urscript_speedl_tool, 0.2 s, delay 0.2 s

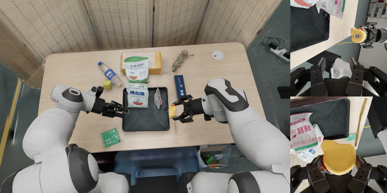R 135 976 319, -83 56 0, -9 -13 -99, 68. L -121 958 302, 87 48 -15, 49 -86 11, 50. Camera 1194, -1 93 38, 100 1 0

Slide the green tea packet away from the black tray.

speedl(in_tool([0.104, -0.026, -0.049, 0.10, 0.53, 0.17]), a=5) # right
rq_move(172) # right
speedl(in_tool([-0.035, -0.109, 0.016, 0.36, 0.10, 0.03]), a=5) # left
rq_move(106) # left
